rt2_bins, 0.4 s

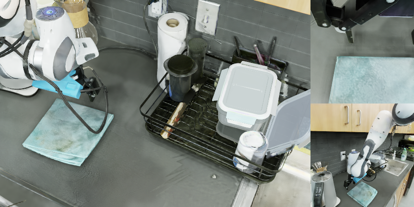R 590 126 19, 12 0 -99, 7 -100 0, 89. Camera -51 -419 918, 60 27 -76, 41 -91 0

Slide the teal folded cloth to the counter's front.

0 129 128 119 128 128 128 0
